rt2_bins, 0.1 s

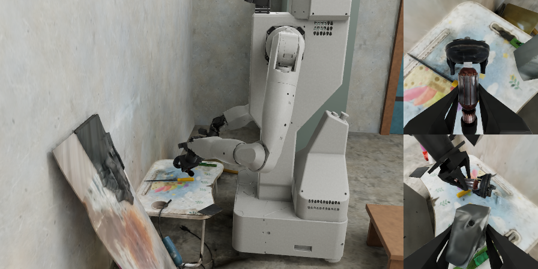R 391 -175 97, 40 70 -59, 87 -50 0, 53. L 448 -46 65, 35 -44 -83, -77 -64 2, 36. Camera 94 1791 935, 14 -93 -34, -99 -15 0

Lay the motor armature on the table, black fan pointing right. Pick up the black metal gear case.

0 128 128 128 128 128 128 221 136 120 127 128 128 114 255
